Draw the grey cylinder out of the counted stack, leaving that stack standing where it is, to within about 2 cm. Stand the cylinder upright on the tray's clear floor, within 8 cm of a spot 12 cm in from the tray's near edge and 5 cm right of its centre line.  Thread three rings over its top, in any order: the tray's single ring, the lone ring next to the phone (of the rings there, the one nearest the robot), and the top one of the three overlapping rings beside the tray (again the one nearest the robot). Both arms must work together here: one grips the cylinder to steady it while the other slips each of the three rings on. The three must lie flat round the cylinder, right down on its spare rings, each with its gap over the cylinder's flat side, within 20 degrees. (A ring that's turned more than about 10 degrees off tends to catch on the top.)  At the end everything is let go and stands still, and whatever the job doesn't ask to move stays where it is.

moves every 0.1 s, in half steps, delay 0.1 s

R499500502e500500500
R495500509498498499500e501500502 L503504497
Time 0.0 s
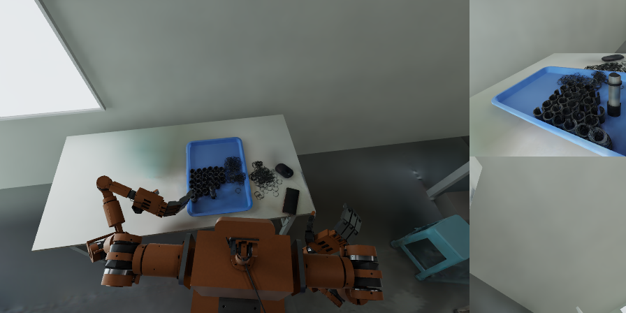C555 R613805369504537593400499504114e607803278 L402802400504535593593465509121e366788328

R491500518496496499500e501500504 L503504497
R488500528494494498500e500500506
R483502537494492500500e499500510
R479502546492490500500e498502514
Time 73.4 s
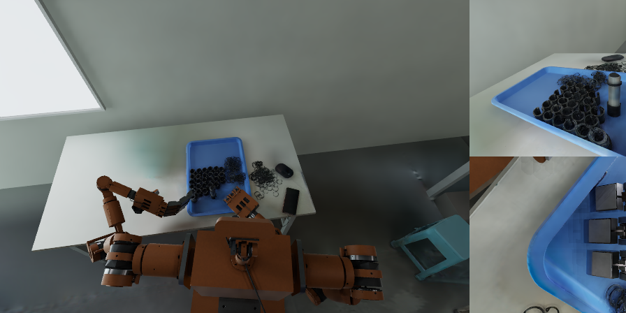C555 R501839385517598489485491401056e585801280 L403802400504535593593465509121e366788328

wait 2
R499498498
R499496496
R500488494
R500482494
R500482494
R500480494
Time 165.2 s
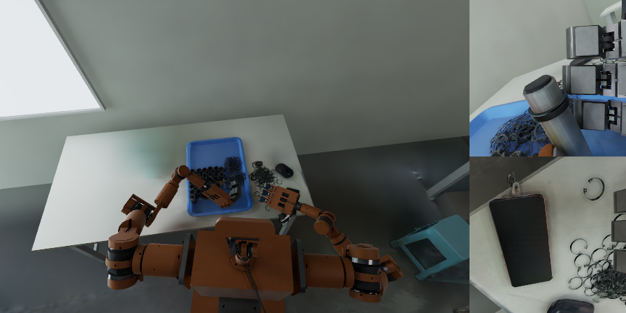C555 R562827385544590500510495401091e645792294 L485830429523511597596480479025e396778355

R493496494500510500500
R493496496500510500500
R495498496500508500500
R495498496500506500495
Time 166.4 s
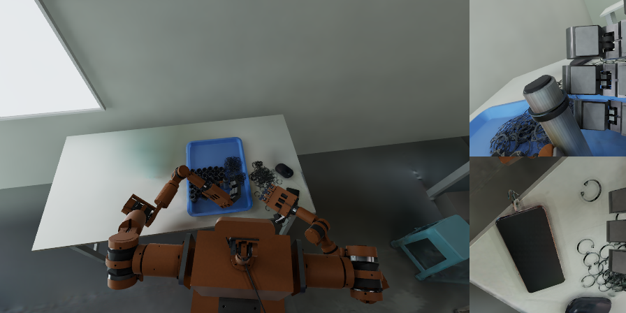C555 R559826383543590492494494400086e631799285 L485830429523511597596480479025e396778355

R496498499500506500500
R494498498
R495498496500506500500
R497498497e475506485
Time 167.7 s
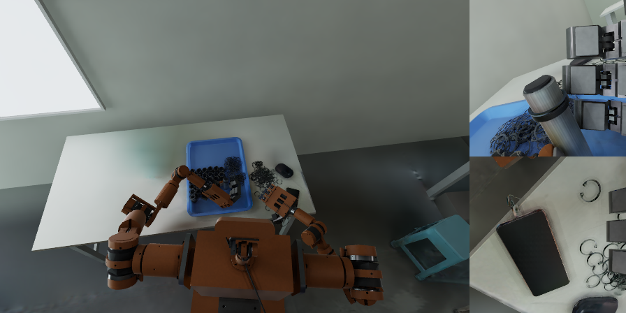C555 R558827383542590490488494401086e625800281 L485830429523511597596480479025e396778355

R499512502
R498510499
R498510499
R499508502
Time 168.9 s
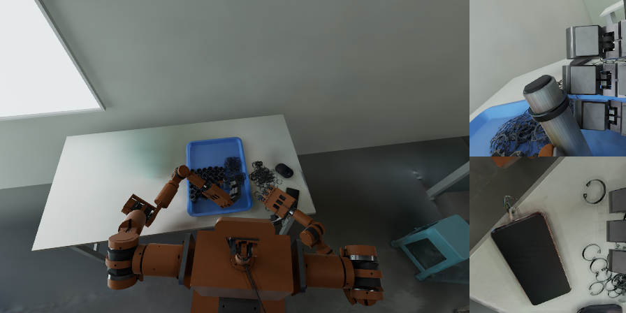C555 R557832384542590490488494401086e625800280 L485830429523511597596480479025e396778355

R498506499
R498506499
R500506500
R500504500
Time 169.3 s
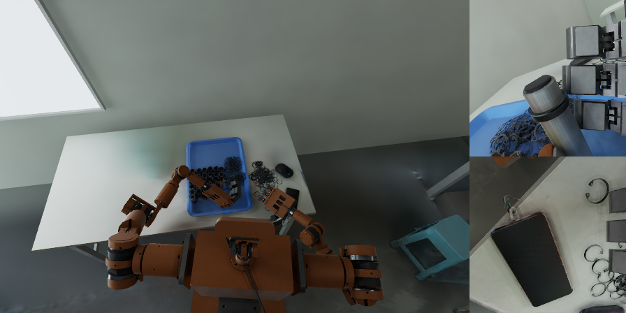C555 R558833384542590490488494401086e624800279 L485830429523511597596480479025e396778355

R499504502
R498504501
hold
hold
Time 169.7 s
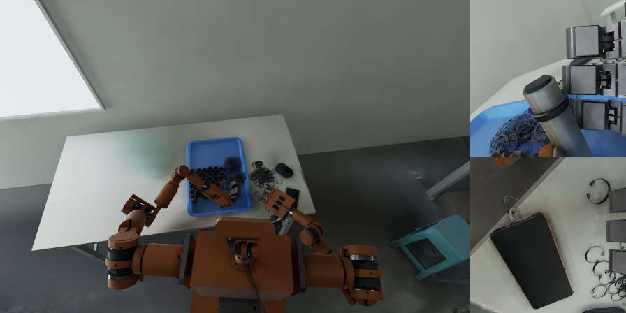C555 R558834384542590489488494401086e624800279 L485830429523511597596480479025e396778355

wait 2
R502500499
R505502497
R503504497
R503504497
R503502497
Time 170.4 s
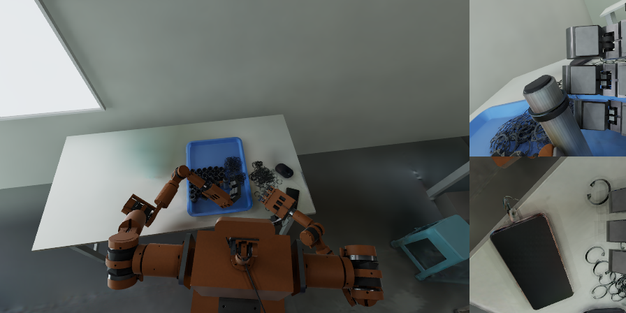C555 R558834384542590490488494401086e624800279 L485830429523511597596480479025e396778355

R503502497
R502504499
R502504501
R500504500
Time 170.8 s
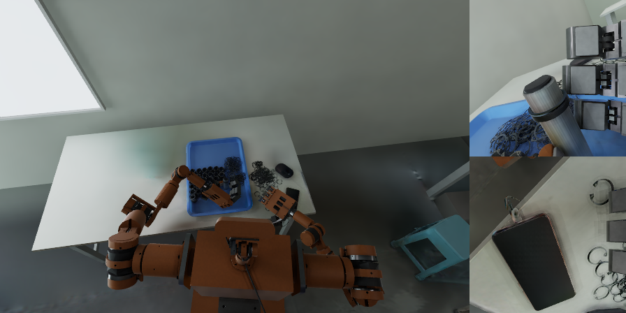C555 R558835383542590490488494401086e625800278 L485830429523511597596480479025e396778355

R498504499
R500504500
R500504500
R500504500
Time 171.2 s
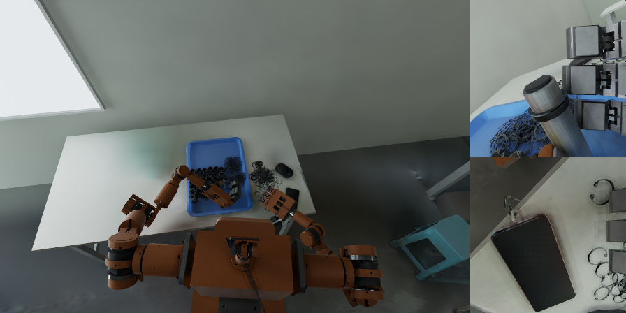C555 R558835383542590490488494401086e625800278 L485830429523511597596480479025e396778355

R500504500
R500504500
R501506498
R500500500
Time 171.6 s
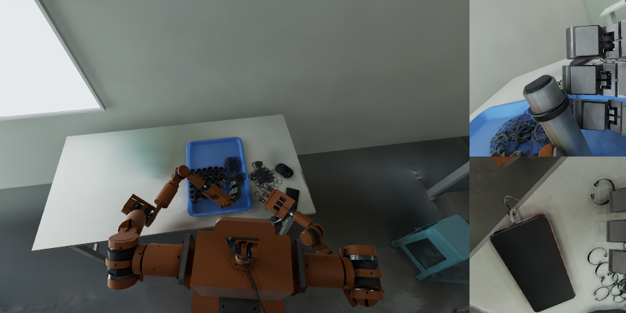C555 R558836384542590490488495401086e625800278 L485830429523511597596480479025e396778355

R500500500
hold
hold
R500494500
R500486500
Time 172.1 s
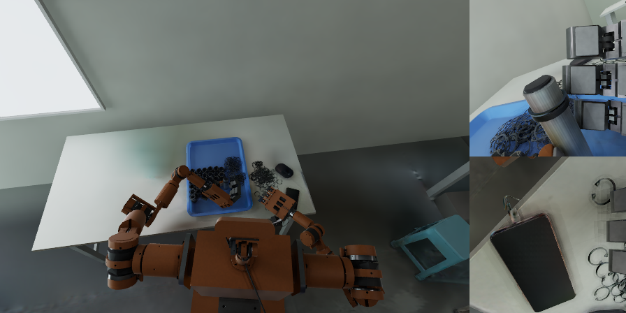C555 R558836383542590490488495401086e625800278 L485830429523511597596480479025e396778355

R500490500
hold
hold
hold
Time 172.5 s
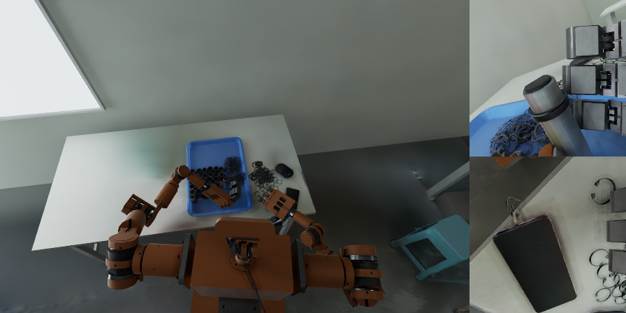C555 R558836383542590489488494401086e625800278 L485830429523511597596480479025e396778355

R500502500
R498504499
R496504501
R496504501
R498504501
R500504500
R500504500
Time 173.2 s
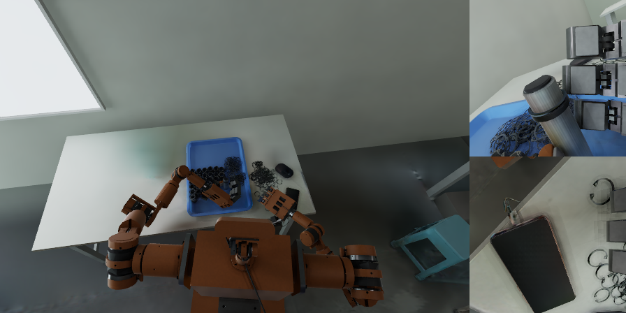C555 R558836383542590489488494401086e625800278 L485830429523511597596480479025e396778355

R500506500
R500500500
R500500500
hold
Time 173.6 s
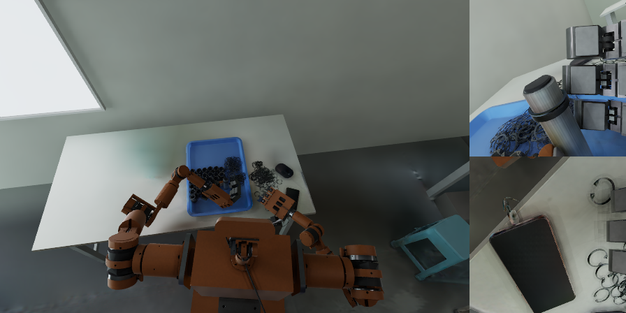C555 R558836383542590490488494401086e626800279 L485830429523511597596480479025e396778355

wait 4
R505502497500488500500
R512502495500476500500
R514500496500478500500
R514500496500478500500
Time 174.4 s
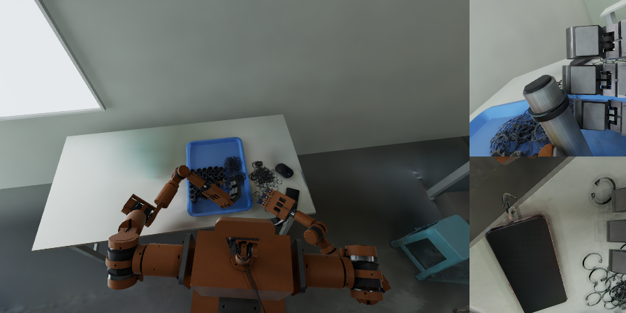C555 R558836383543590495499495400086e634797283 L485830429523511597596480479025e396778355

R513500498500476500500
R513500498498478501500
R507500496498486501500
R507500498498486499500
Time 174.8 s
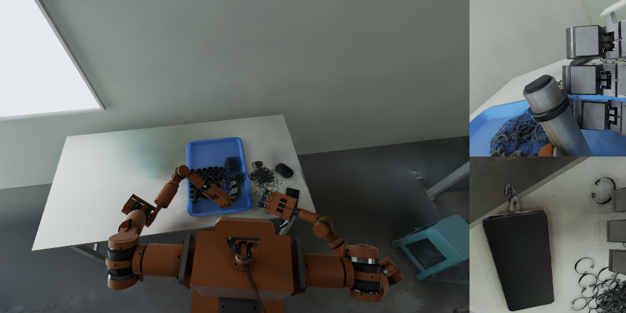C555 R561836382543590501514495401086e646792291 L485830429523511597596480479025e396778355

R509500498500482500500e515488521
R509498498500482500500e513490520
R505498497498484501500
R504500499499484502500
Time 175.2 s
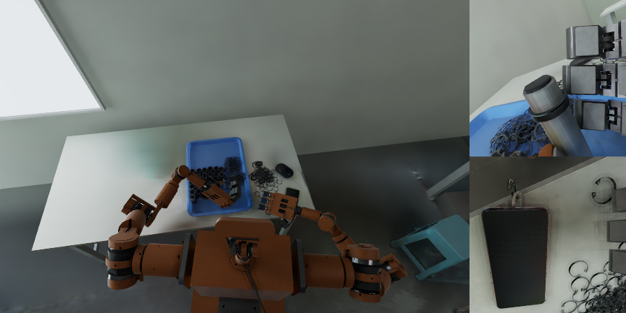C555 R562836382543590507526495404086e649790295 L485830429523511597596480479025e396778355

R505500497500484500500
R505500497498484499500
R504500499500484500500
R504498499500486500500
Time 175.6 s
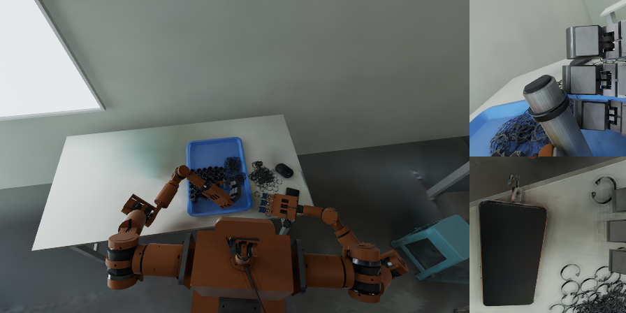C555 R563837381542590512537495407086e651788299 L485830429523511597596480479025e396778355

R504498499498486499500
R504500499500484500500
R504500499499484502500
R504500499498484501500
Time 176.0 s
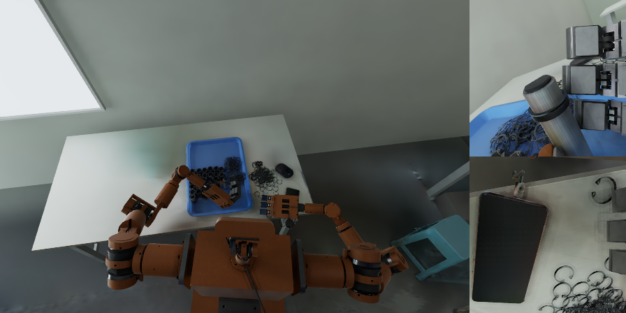C555 R564837381540590516547495412086e651787303 L485830429523511597596480479025e396778355

R504500501500488500500
R502498501500484500500
R504498499500480500500
R504500499500478500500
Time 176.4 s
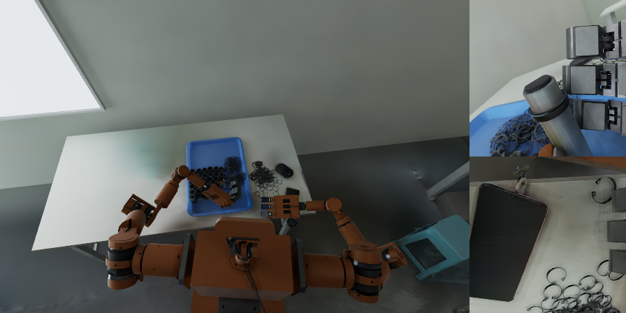C555 R565837381538590521557495418086e650786308 L485830429523511597596480479025e396778355

R502500501500484500500
R500498500500494500500
hold
hold
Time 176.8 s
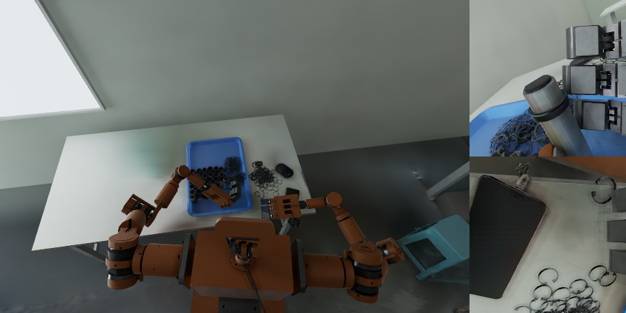C555 R566837381536590524564495424086e649786312 L485830429523511597596480479025e396778355

hold
R499500502
R501500504
R500500506
R499500504
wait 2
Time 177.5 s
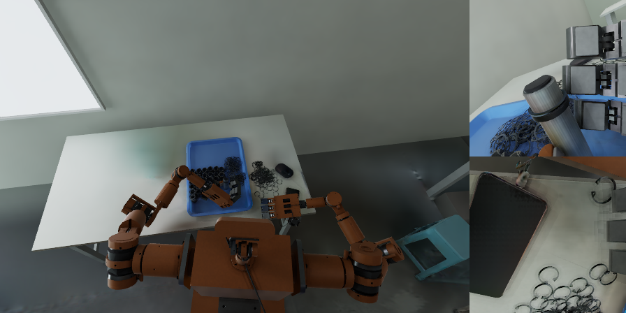C555 R566836382536590524564495423086e649786313 L485830429523511597596480479025e396778355

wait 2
R500494500
R500488500
R499484502
R499482502
R492492500504512509495
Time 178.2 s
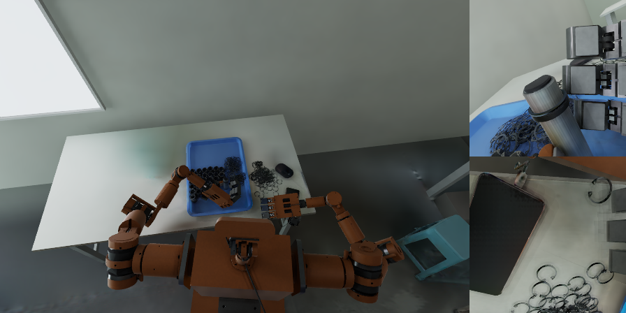C555 R565834382536590524564495424086e649786312 L485830429523511597596480479025e396778355

R484502498505524518495
R483508493507530521500
R483508493507530521495
R481510495506530523492
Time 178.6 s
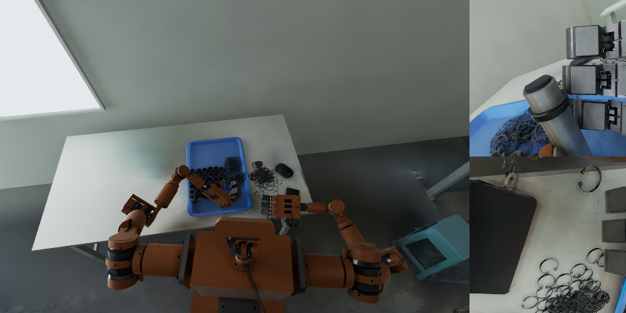C555 R562834382529593523551506414078e650788301 L485830429523511597596480479025e396778355

R481510495506528523500
R490506493502518513500
R488504492502516513495
R487504496504520514500
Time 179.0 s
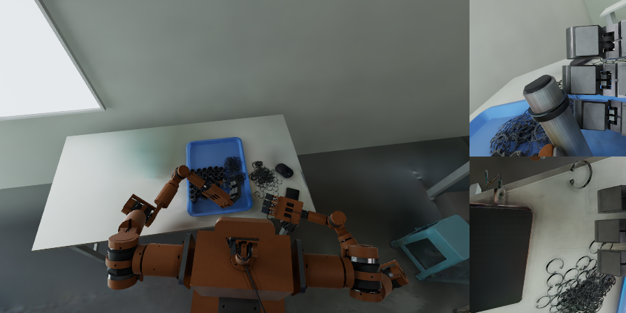C555 R560836382521595523534515407069e647791288 L485830429523511597596480479025e396778355

R487506494502520515500
R487506494502516513494
R487504496504516514500
R488504497503516511500
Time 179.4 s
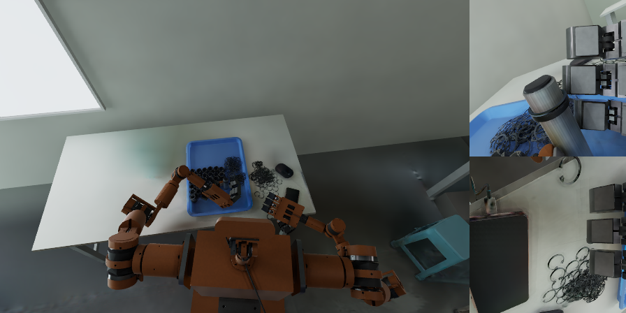C555 R557836381515596525520522404062e642793279 L485830429523511597596480479025e396778355

R489504495501514511500
R490504497501512511496
R490504497502512509495
R492502498502510509500
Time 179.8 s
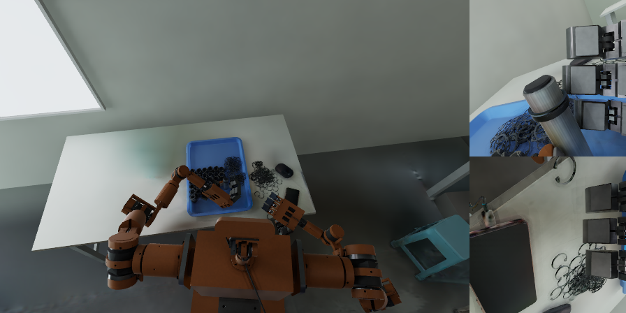C555 R556837381511596525508524403056e636795272 L485830429523511597596480479025e396778355

R493502496502508509500
R494502498502508507500
R494502498502508507500
R494500498501506504500
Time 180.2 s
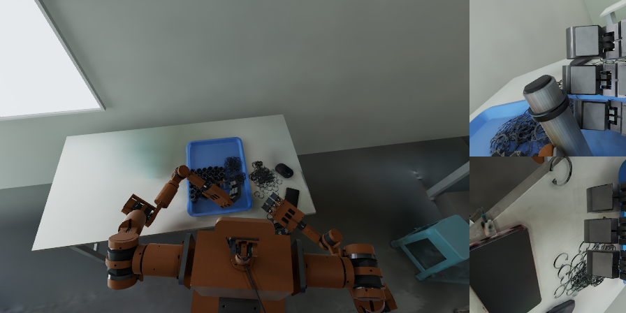C555 R555837381508596527501527404057e631796268 L485830429523511597596480479025e396778355

R494500498501506504496
R496502499503508505500
R494502498502508507500
R494502498500506506500
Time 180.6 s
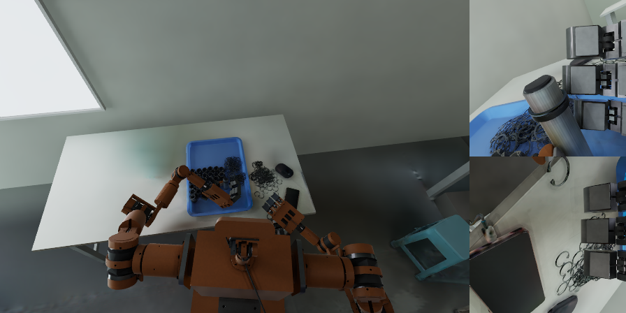C555 R554838381506596528495528404052e627796265 L485830429523511597596480479025e396778355

R494500498501506504500
R494500498501506504500
R494502498500506506500
R496502499502508507500
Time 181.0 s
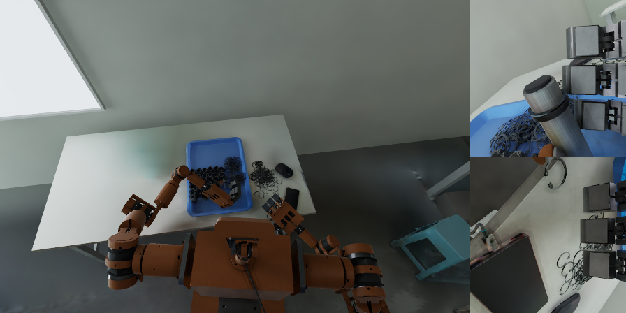C555 R553838381504596528490529405052e623797263 L485830429523511597596480479025e396778355

R496502499503506505500
R496500499
hold
hold
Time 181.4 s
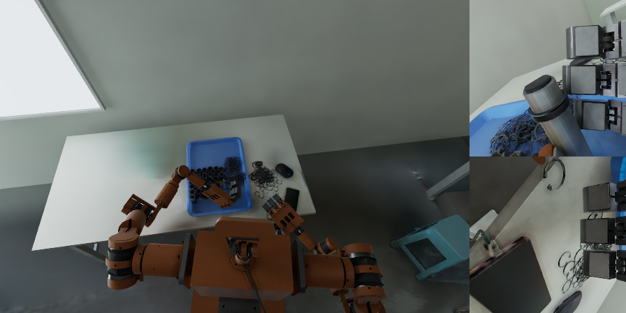C555 R552838380502596529486529405052e619797261 L485830429523511597596480479025e396778355

hold
R500504500
R502508501
R504508501
R502506501
R502504501
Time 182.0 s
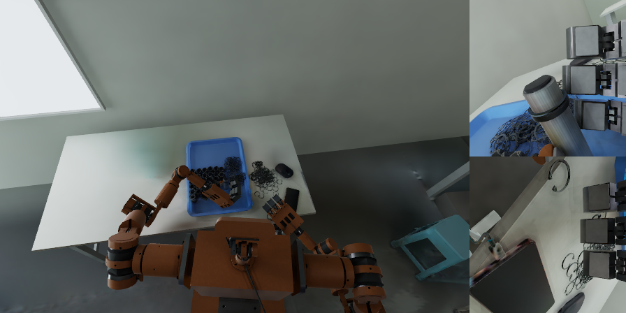C555 R552840380502596529486529405052e619797261 L485830429523511597596480479025e396778355

R502504501
R502504501
R502504501
R502504501
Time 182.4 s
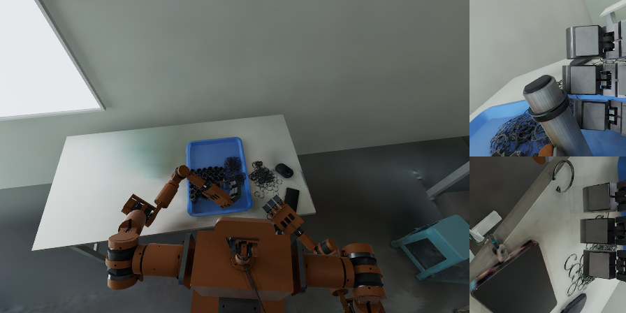C555 R553841380502596529486529405052e619797261 L485830429523511597596480479025e396778355

R502504501
R501504502
R501504502
R502504501
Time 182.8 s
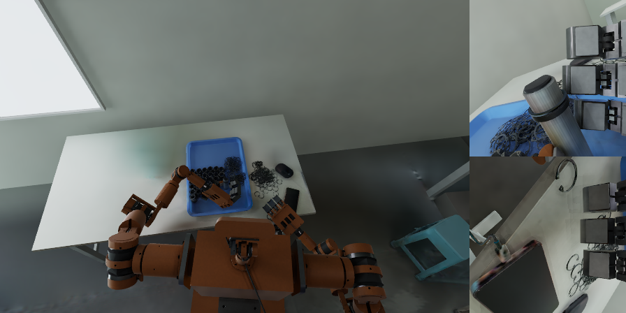C555 R553842380502596529486529405052e619797262 L485830429523511597596480479025e396778355

R502504501
R502504501
R501504502
hold
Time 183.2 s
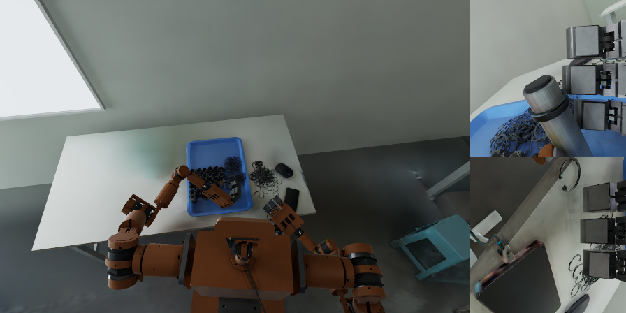C555 R554843380502596529486529405052e619797262 L485830429523511597596480479025e396778355

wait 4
R502502501
R500504500
R500504500
hold
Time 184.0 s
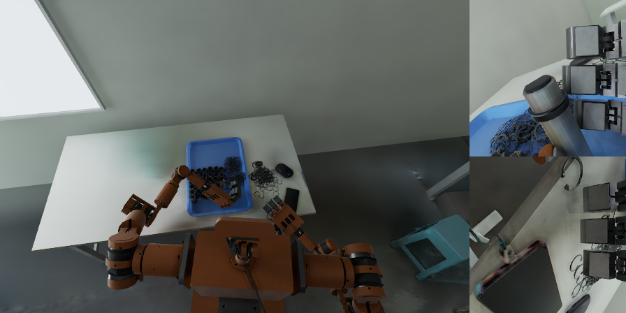C555 R554844380502596529486529405052e619798263 L485830429523511597596480479025e396778355

R500504500
R500506500
R500506500
hold
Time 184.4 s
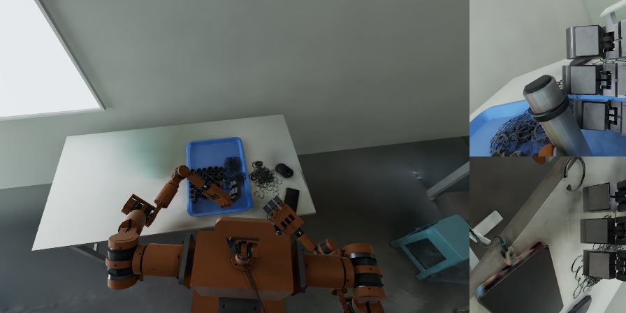C555 R554844380502596529486529405052e618798263 L485830429523511597596480479025e396778355

R500504500
R500504500
R501506498
R501504498
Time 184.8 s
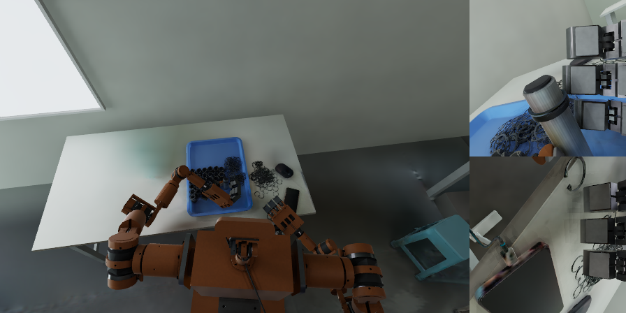C555 R554845380502596530486529405052e618798263 L485830429523511597596480479025e396778355

R500500500
hold
hold
hold
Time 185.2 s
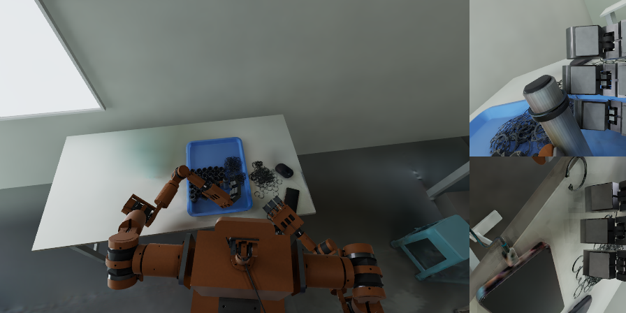C555 R554845380502596529486529405052e618798263 L485830429523511597596480479025e396778355

hold
R500496500
R499496502502500499500
R497500503504500499500
R496500505506500500500
R496500505
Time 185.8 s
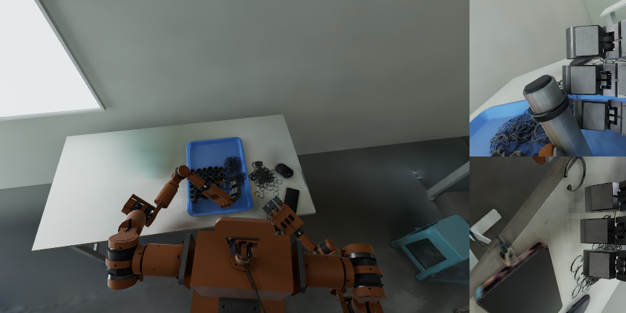C555 R553845381502595531486531406052e617798263 L485830429523511597596480479025e396778355

R496500505504502501500
hold
R498500501502500501494
R497500503502500499494
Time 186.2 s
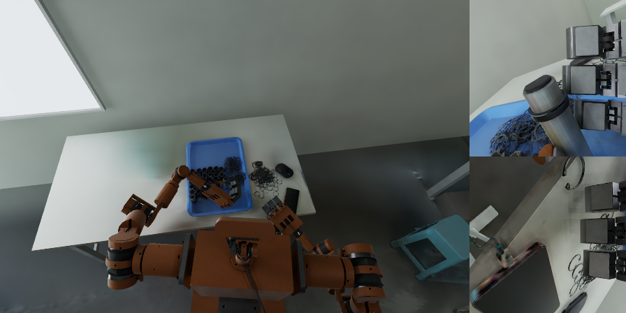C555 R553845381502594533486533407048e616798264 L485830429523511597596480479025e396778355

R497500503
R497498503
R497498503
R496500505
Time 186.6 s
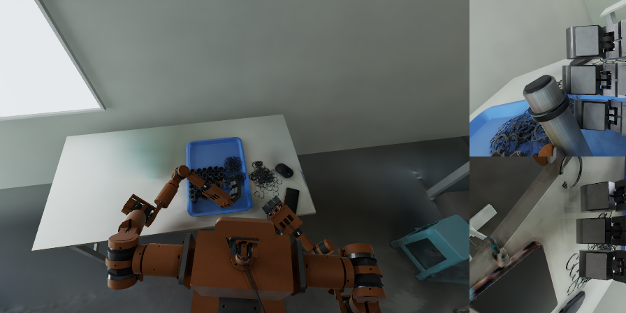C555 R552845382503594534485534407046e615799264 L485830429523511597596480479025e396778355

R497500503
R497498503
hold
hold
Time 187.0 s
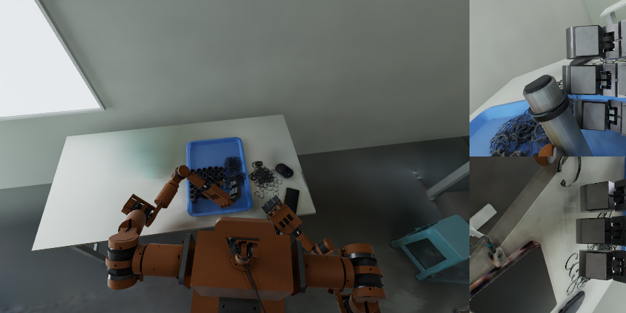C555 R552845383503594534485534407046e615799265 L485830429523511597596480479025e396778355

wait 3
R498500499502500499495
R496500499504500499495
R494500498504500499500
R496502499
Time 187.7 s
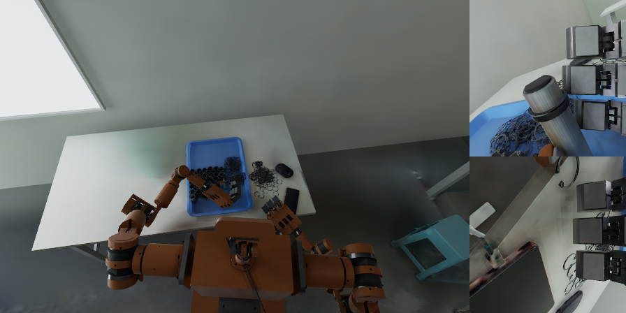C555 R551845383503593536485536408041e614799265 L485830429523511597596480479025e396778355

R496502499504500501500
R496500499
R496500499502500499500
R496500501502500499494
